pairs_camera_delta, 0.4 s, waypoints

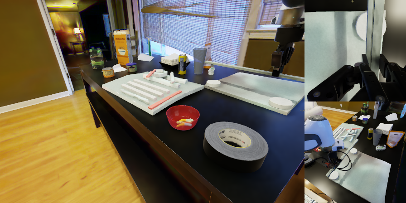R 500 -116 585, 8 90 44, -82 31 -47, 22. Camera 337, -6 -89 -46

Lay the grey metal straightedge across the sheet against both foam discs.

position x=+44 y=+32 z=+51 rotation rx=-0.2 ry=+0.6 rz=+1.1 grip=-22
